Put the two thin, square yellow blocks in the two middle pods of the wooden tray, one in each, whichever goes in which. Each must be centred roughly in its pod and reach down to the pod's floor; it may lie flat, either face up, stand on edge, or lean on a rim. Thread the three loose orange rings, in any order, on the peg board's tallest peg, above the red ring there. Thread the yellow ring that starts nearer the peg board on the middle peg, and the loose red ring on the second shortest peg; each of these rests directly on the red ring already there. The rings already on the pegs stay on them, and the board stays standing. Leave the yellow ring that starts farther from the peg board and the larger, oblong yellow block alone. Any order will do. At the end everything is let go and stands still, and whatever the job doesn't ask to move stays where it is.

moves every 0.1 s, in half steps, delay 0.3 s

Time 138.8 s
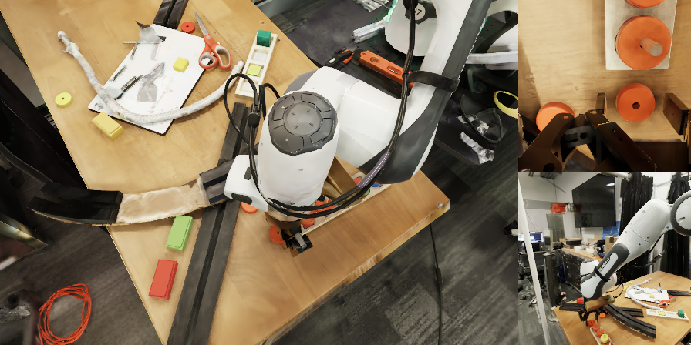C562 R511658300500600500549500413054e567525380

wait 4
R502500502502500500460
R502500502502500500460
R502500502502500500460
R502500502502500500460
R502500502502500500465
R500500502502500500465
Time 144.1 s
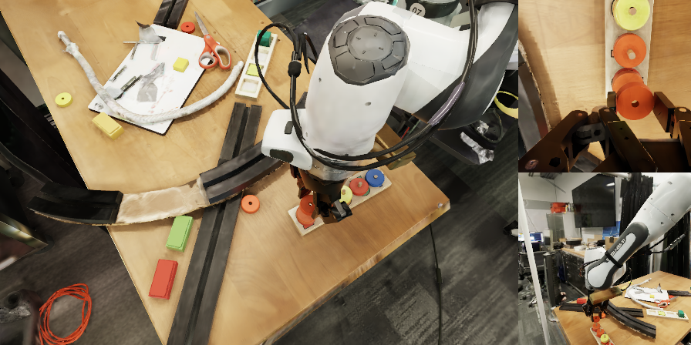C562 R524641307500600500549499413036e577510392

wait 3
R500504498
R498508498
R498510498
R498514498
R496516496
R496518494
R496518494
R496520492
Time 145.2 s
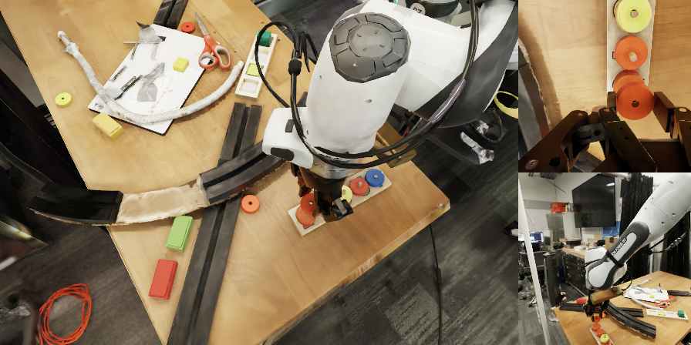C562 R525641308501600500549500413036e577510392

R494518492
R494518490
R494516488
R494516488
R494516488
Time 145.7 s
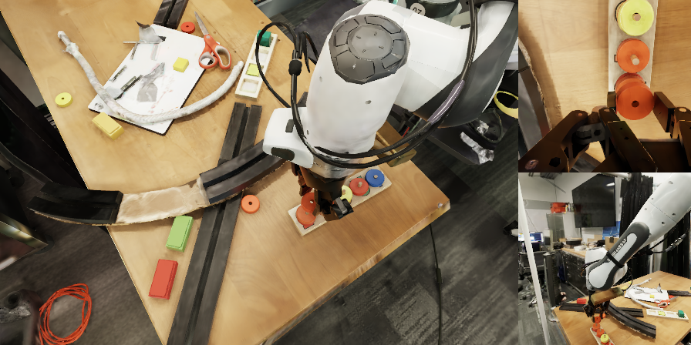C562 R525641309501600500549500413036e577510392

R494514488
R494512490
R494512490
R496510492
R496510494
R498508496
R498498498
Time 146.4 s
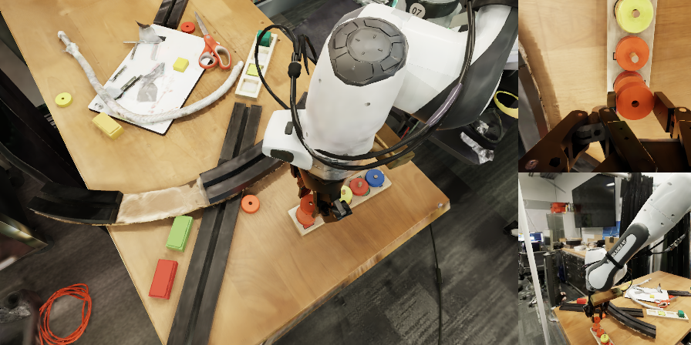C562 R524642308500600500549499413036e577510391

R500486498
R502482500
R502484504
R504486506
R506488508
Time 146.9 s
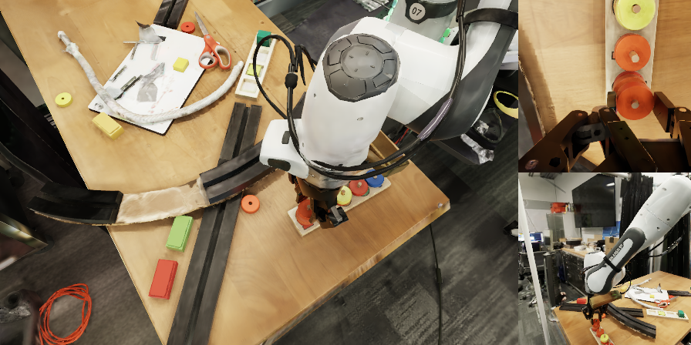C562 R524645307500600500549500413036e576512389

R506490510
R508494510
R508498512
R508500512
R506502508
